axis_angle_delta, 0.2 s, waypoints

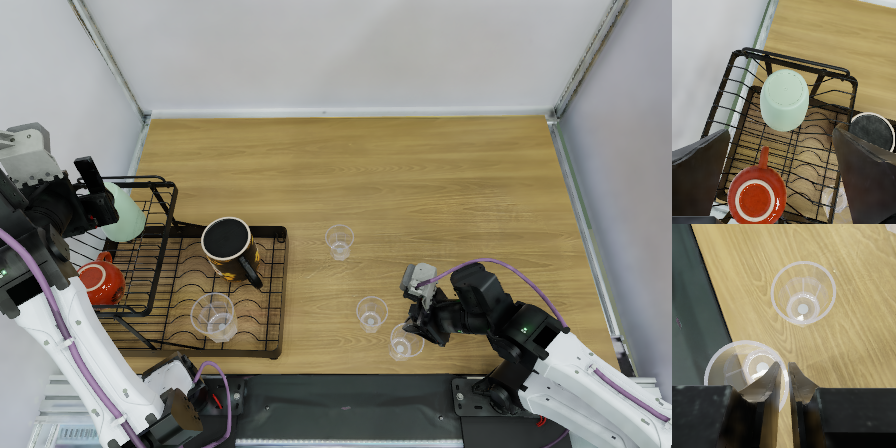R 115 -115 112, 24 76 -60, 93 -36 -9, 7. L 222 416 378, 85 23 -47, 26 -96 1, 86. Camera -169 1 969, 51 2 -86, 1 -100 -2

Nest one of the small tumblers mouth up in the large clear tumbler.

right position: -1.1 9.0 7.0; rotation: -0.15 0.64 -0.76 2.0; gripper: 0.0
left position: 0.1 0.0 0.1; rotation: 0.57 -0.82 0.06 0.8; gripper: 8.7
